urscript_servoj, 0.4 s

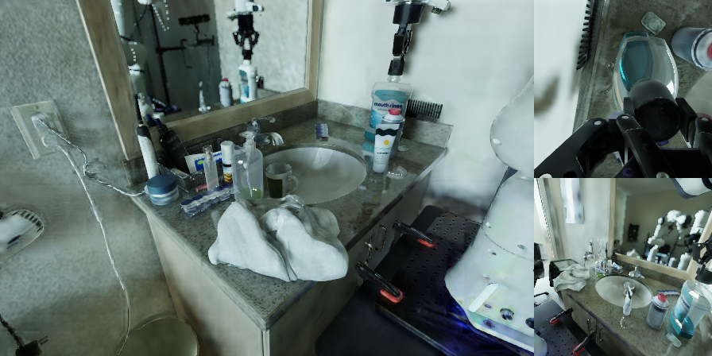R joints -29 9 -18 -99 2 107 -60, 416 -441 264, -1 0 -100, -19 98 0, 42. Camera 65 528 396, 61 -62 -50, -72 -69 -2
servoj([-0.5127, 0.1624, -0.3209, -1.7207, 0.0424, 1.8681, -1.0531])
rq_move(132)

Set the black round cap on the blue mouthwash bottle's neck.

servoj([-0.5077, 0.1470, -0.3203, -1.7611, 0.0422, 1.8982, -1.0500])
rq_move(249)
